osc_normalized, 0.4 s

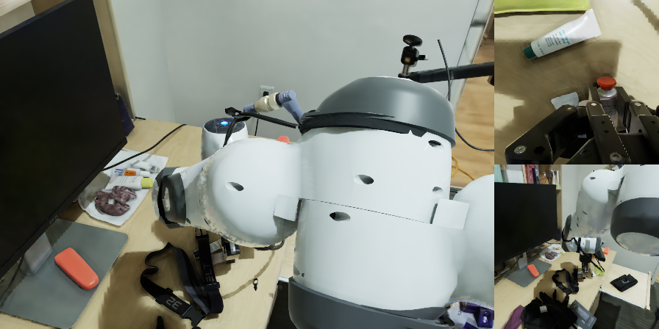R 556 -163 13, -1 0 -100, -57 82 1, 21. Camera 284 386 779, 29 -71 -64, -92 -38 0

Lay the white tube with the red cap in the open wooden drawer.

[-0.139, -0.101, 0.037, 0.005, 0.002, -0.001, 1.00]
